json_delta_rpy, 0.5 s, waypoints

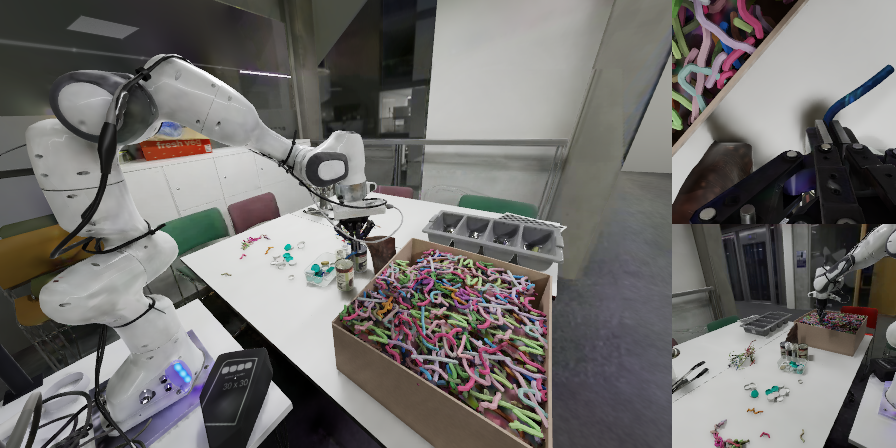R 513 -243 261, 2 -4 -100, -71 70 -4, 5. Camera 6 -647 641, 66 63 -41, 66 -74 -7

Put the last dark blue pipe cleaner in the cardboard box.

{"arm": {"position": {"x": 50.3, "y": -215.5, "z": -1.5}, "rotation": {"roll": 2.0, "pitch": 1.5, "yaw": 17.9}, "grip": 0.00}}
